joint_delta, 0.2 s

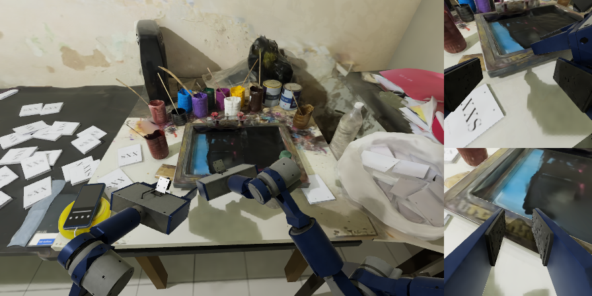R joints -68 104 53 -99 -8 76 13, 571 23 69, 68 32 -65, 43 -90 0, 30. L joints -79 -104 156 -136 45 85 -14, 488 116 114, 79 -32 -53, -38 -93 0, 85. Torso joints 415. Base. Camera 115 -3 605, 74 0 -67, 0 -100 0

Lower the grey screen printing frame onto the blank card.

R504499502495505510494540 L500500500500500500500501
